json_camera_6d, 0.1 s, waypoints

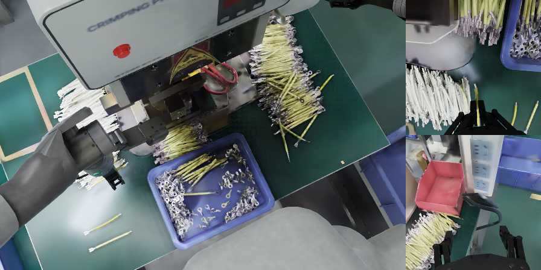R 275 -306 1009, -62 -41 67, 66 -73 17, 72. L -184 76 1029, 0 22 97, 55 81 -19, 3. Camera 1061, 0 -22 -98
{"right": {"position": [0.275, -0.306, 1.009], "rotation": [-0.419, -0.544, -0.727, 0.659, -0.733, 0.169], "gripper": 0.072}, "left": {"position": [-0.184, 0.076, 1.029], "rotation": [0.836, -0.536, 0.122, 0.549, 0.815, -0.187], "gripper": 0.003}}

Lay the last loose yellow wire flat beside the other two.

{"right": {"position": [0.275, -0.306, 1.009], "rotation": [-0.419, -0.544, -0.727, 0.659, -0.733, 0.169], "gripper": 0.072}, "left": {"position": [-0.202, 0.114, 1.021], "rotation": [0.837, -0.534, 0.119, 0.547, 0.816, -0.185], "gripper": 0.000}}
